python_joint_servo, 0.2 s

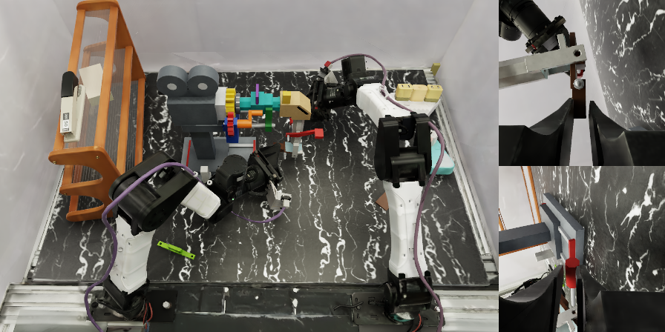R joints 7 143 118 -33 -57 31, 510 -94 78, 19 87 -46, 0 -47 -88, 13. L joints -41 117 45 62 11 99, 384 -38 84, 59 -79 -20, -3 22 -97, 13. Camera -172 -4 921, 52 4 -85, 2 -100 -4
right.servo_j([0.115, 2.502, 2.060, -0.576, -1.001, 0.540])
right.gripper.move(0.013)
left.servo_j([-0.722, 2.048, 0.777, 1.076, 0.195, 1.723])
left.gripper.move(0.013)

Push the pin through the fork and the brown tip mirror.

right.gripper.move(0.000)
left.servo_j([-0.728, 2.045, 0.783, 1.060, 0.193, 1.735])
left.gripper.move(0.000)
